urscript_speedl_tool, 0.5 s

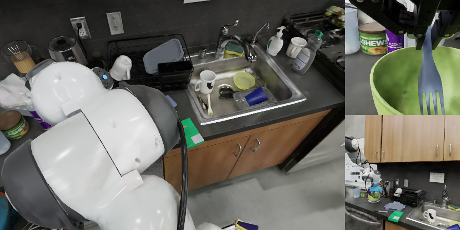R -408 683 546, -63 74 24, 37 1 93, 15. Camera 927, 1 79 61, 100 -1 0

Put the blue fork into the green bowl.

speedl(in_tool([-0.019, -0.001, 0.021, 0.00, 0.00, 0.00]), a=5)
rq_move(255)
